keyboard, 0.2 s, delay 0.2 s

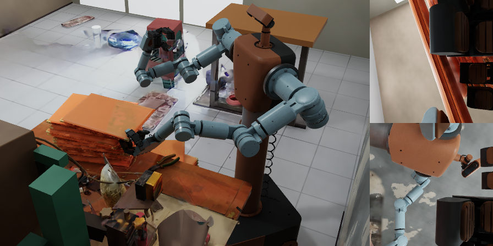R -74 841 1943, 68 28 -68, -2 93 36, 54, tips -74 -70 111, -84 -133 118, -63 -148 116, -14 -81 62, 5 -92 53. L -248 997 1384, -62 -55 57, -37 83 41, 26, tips -72 80 103, -74 121 111, -47 119 105, -12 81 59, 8 92 53. Camera 1221, 0 56 83, 100 0 0

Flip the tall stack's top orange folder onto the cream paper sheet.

L> r10 w3 i1 j1 x26
